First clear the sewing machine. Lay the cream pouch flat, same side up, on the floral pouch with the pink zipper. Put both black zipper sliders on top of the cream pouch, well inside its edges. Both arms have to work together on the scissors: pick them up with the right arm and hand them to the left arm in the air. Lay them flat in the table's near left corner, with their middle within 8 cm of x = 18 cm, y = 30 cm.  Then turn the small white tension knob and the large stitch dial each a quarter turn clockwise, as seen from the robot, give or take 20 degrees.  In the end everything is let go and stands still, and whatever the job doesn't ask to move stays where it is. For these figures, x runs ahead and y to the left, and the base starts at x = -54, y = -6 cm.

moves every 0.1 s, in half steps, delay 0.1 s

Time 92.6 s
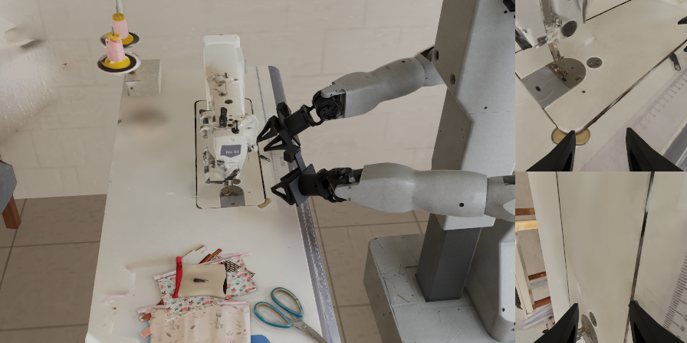C539 R501770618417555490555583507040e643738674 L512768571430547554561501579041e656733519 E500551

R502476514499500508500 L513498513
R501476510499500508500 L511502509500504500500
R499474508499500510500 L509500509
R499476510499500510500 L509498509500504502500
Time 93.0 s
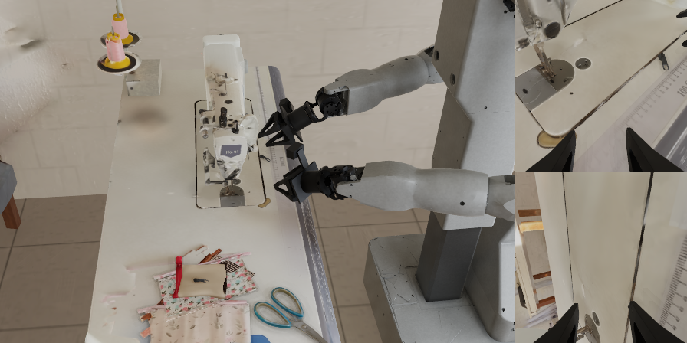C539 R503768621416553490553585507040e645738676 L514768574432548555563501577041e656733519 E500551

R499478510499500508500 L509496509
R498480504499498508500 L506498503
R494480499499498506500 L504500498
R492480497e501502492 L500498496
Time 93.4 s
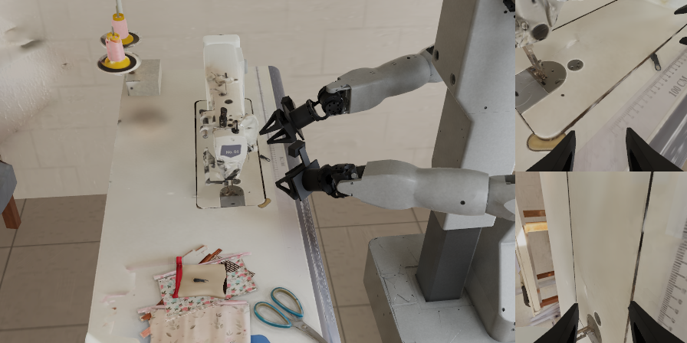C539 R504768623415552490551586507040e647738677 L515768576432547556564501577041e657733519 E500551

R492480497499500506500e501502490 L500498496
R492482497499500506500 L500498496
R495482493 L500498496
R494486497 L500500496
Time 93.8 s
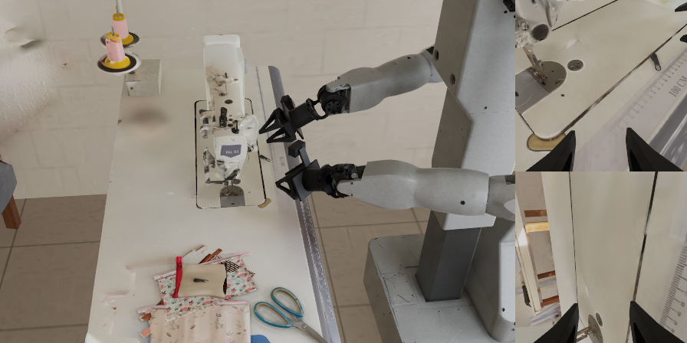C539 R503767623415551490551586507040e647738677 L515768576432547556564501577041e657733519 E500551

R494490499 L500500496
R496494500
R498496500
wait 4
R502494518513494506500 L493500527500498500500
R506488535529488509500 L486500555500494500500
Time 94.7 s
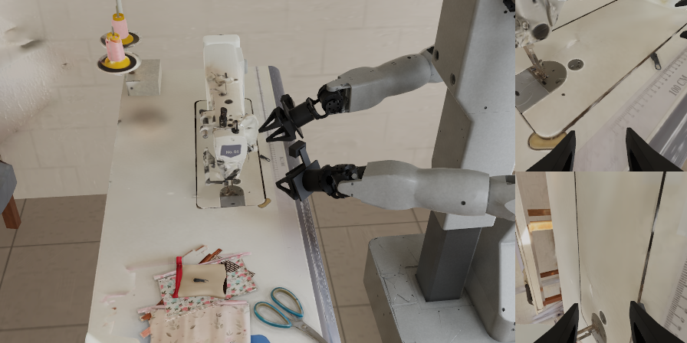C539 R503765623414549490549587508040e647738678 L515768576432547556564502577041e657733520 E500551

R509488549537486512500 L479498576500492500500
R508492555537486510500 L478492588504494500500
R513494550535484510500 L475490580504494500500
R513494546535484510500 L474494570502492500500
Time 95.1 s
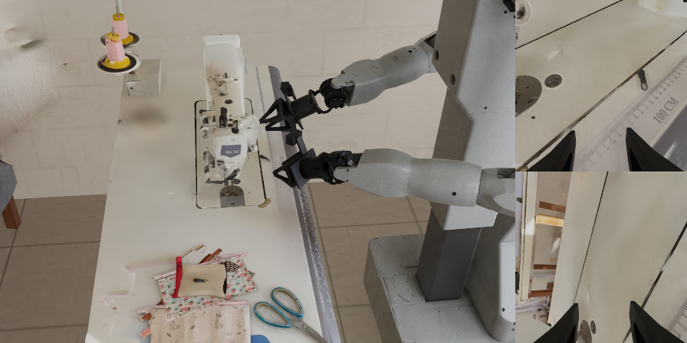C539 R503761631410543492538586533040e646735690 L513769590430547553561502579041e655736528 E500551

R513494548537486510500e505478561 L474496570500492500500
R511492549537486510500e505478559 L477496576502492500500
R513494546535486508500 L477494580502492500500
R513494548535486508500 L477494578502492500500
